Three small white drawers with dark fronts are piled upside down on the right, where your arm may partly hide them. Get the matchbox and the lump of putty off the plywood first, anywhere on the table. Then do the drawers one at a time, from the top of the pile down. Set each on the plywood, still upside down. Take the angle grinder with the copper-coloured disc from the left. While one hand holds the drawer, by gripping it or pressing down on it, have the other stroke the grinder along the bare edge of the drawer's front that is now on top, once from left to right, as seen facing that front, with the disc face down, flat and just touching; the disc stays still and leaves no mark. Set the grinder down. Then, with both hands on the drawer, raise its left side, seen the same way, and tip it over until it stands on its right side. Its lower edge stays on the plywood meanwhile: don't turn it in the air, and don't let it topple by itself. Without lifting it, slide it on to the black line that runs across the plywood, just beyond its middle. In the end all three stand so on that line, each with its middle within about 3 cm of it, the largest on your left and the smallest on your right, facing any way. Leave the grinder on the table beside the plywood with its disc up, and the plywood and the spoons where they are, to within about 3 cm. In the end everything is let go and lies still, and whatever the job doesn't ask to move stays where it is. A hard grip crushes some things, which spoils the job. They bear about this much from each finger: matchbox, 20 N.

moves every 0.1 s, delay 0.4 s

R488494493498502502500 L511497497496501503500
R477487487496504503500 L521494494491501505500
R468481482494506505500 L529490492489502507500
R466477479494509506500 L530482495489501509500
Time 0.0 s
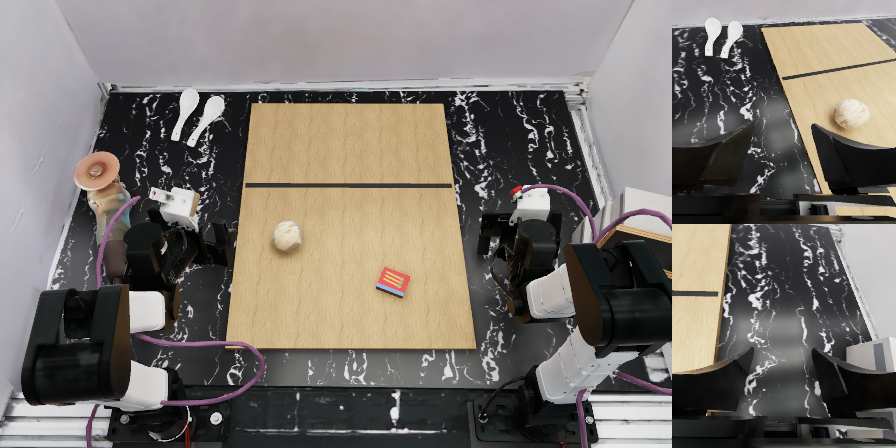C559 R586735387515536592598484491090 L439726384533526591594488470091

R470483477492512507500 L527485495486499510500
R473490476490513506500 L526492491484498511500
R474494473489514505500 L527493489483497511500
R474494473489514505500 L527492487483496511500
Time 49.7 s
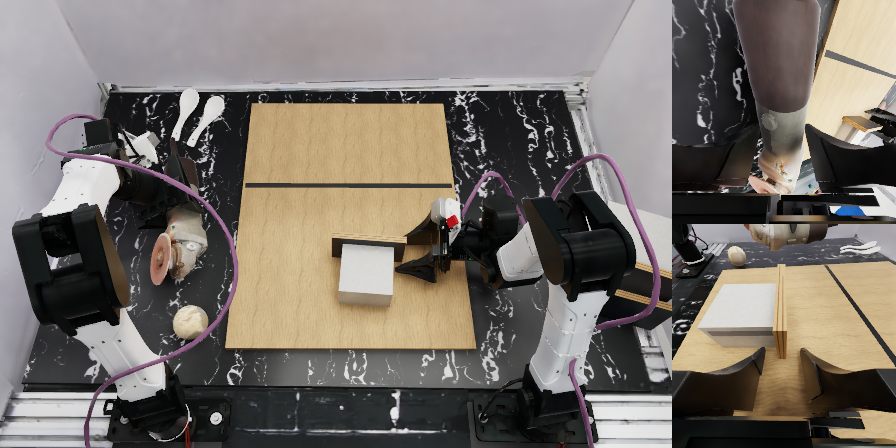C559 R527734370401513509509499600054 L425727388536585539586453521071

L516463508506497481490
L516463507506498481490
L516465506506499482490
L517466506507501484490
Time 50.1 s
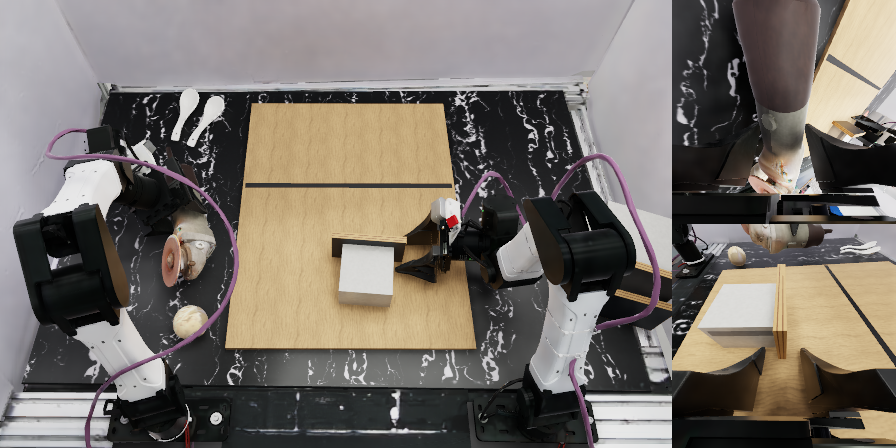C559 R527734370401513509509499600054 L427728388538584539580449532071

L518468506507503487490
L518470505507504489490
L515473504507504491490
L514479502506504492490
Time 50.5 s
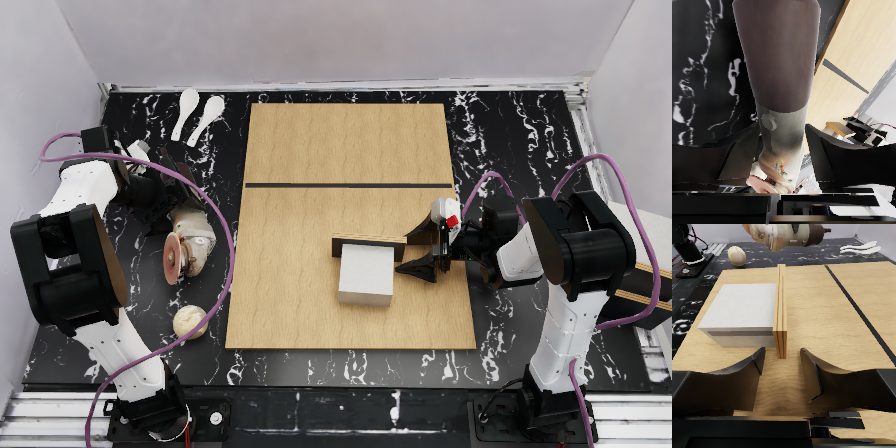C559 R527734370401513509509499600054 L426727389540582541575445536071

L512487500504504493490
L509496499502504495490
L506501499500503497490
L503503500
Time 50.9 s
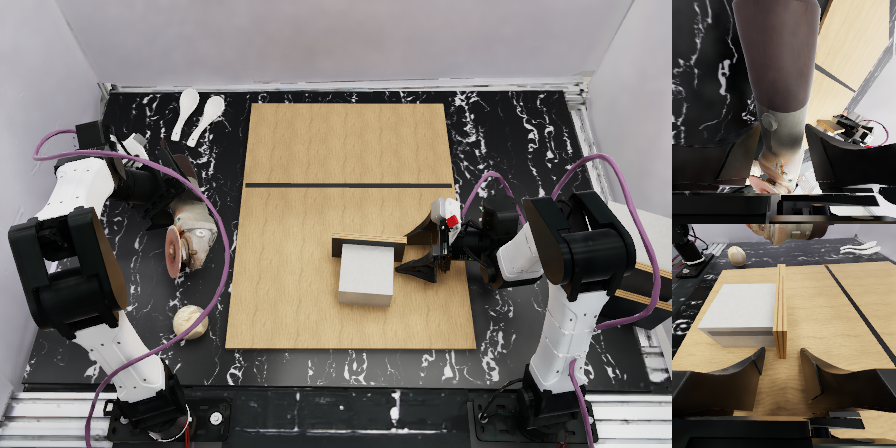C559 R527734370401513509509499600054 L428722390544578544572440535071

L501504501
L500504501
L500504501
L500504501
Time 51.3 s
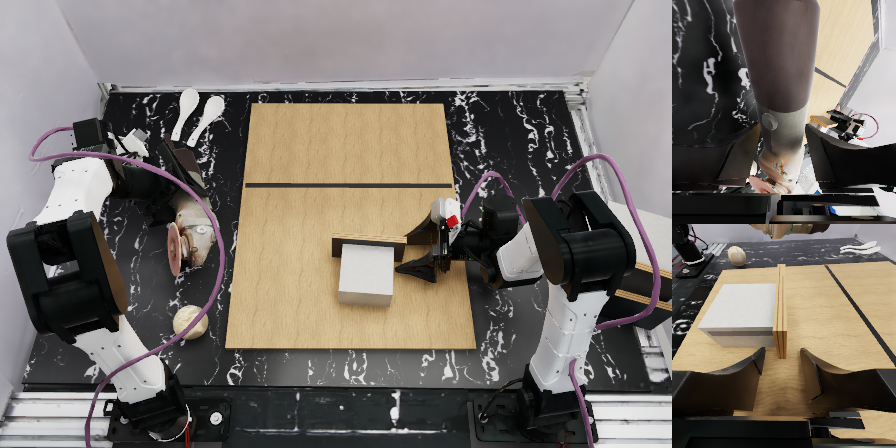C559 R527734370401513509509499600054 L430719390549575545570436532071

L500503501
L500503501
L500503501
L500503501
L501503501
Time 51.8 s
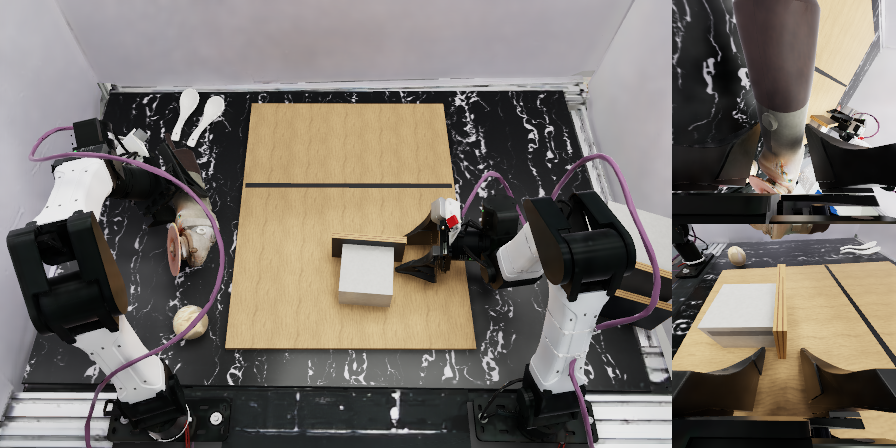C559 R527734370401513509509499600054 L430719390549575545570436531071

L501503501
L500502501
hold
hold
hold
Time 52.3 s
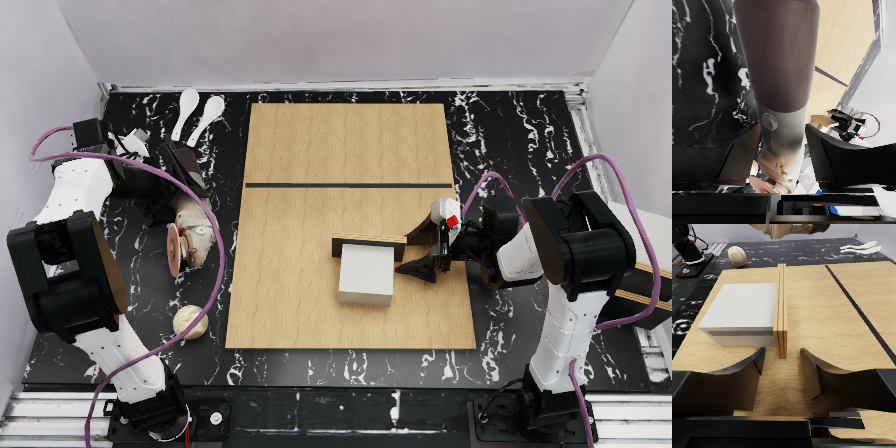C559 R527734370401513509509499600054 L430719390549575545570436531071

hold
L500510501
L500521501
L500530500
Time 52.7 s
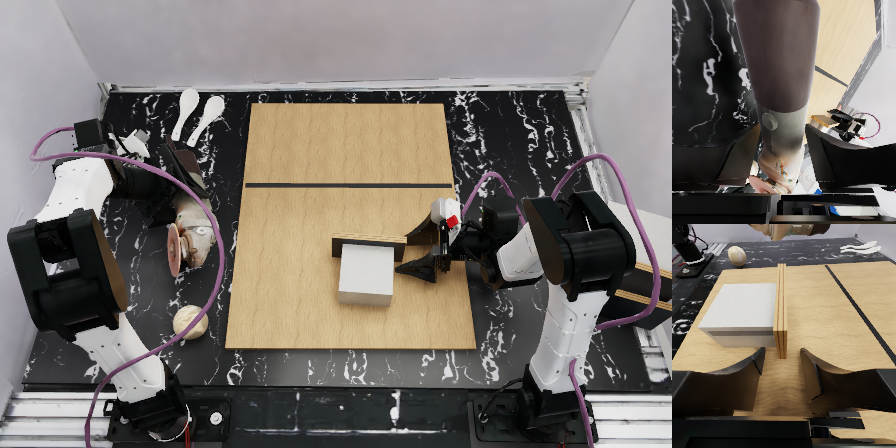C559 R527734370401513509509499600054 L430719390549575544570436531071

L501536498
L502535493
L502533491497500499490
L502528491
L502525492
L502523492
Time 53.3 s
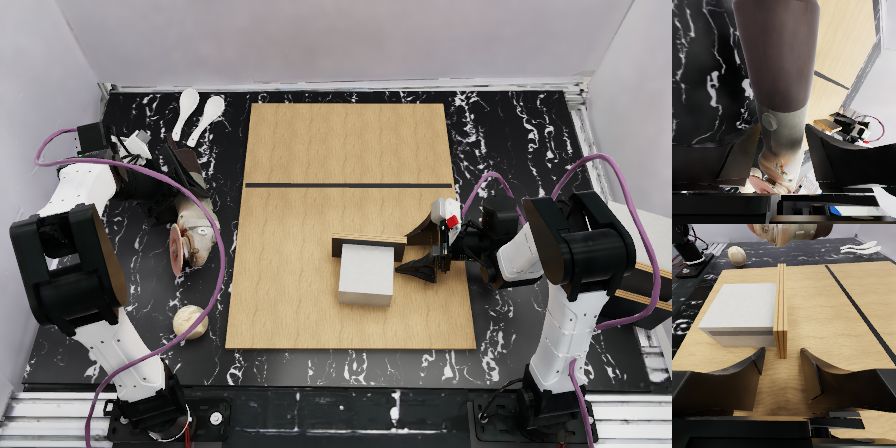C559 R527734370401513509509499600054 L430724393549574547570435529071

L503522491
L503520490
L504520491
L504520491
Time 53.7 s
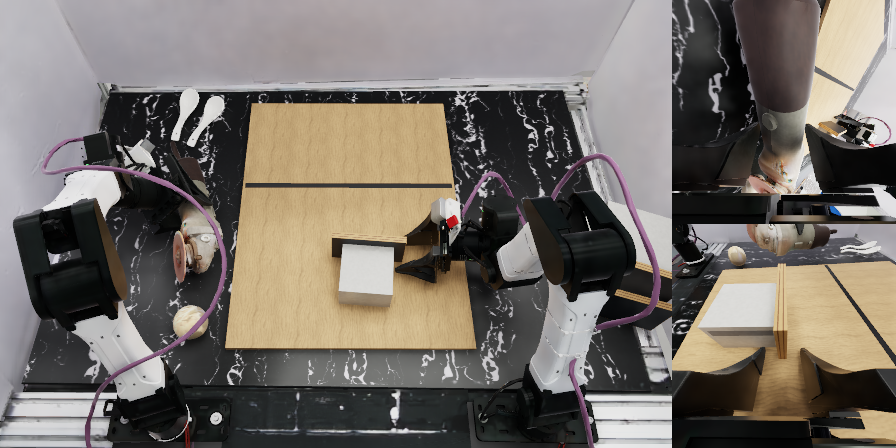C559 R527734370401513509509499600054 L430729393549574546570435529071

L505520492
L504518490497500499490
L504516489497500499490
L504514488497500499490
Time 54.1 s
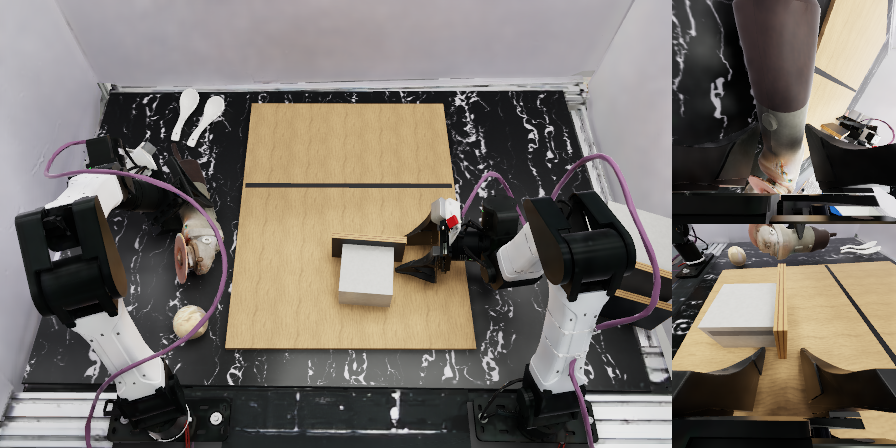C559 R527734370401513509509499600054 L430732393549574547570435529071

L504513488497500499490
L504513488497500499490
L504513488497500499490
L504511488496500499490
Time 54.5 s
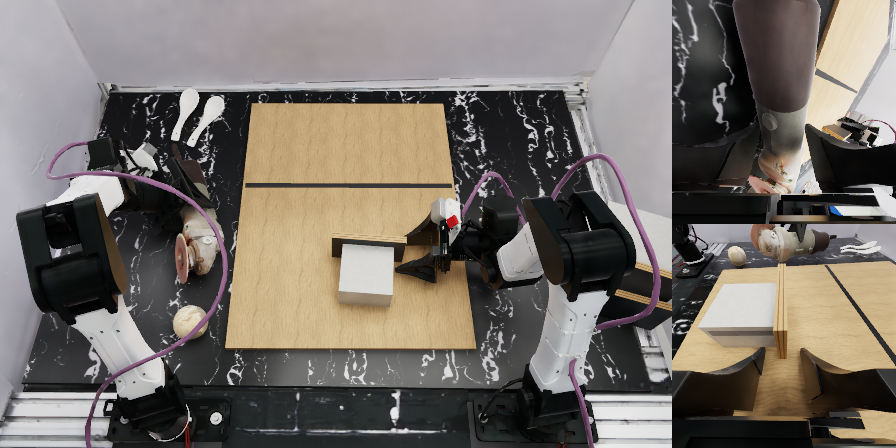C559 R527734370401513509509499600054 L430733394549573547570435528071

L502506492497500499490
L501504495
L501504495
L501504495
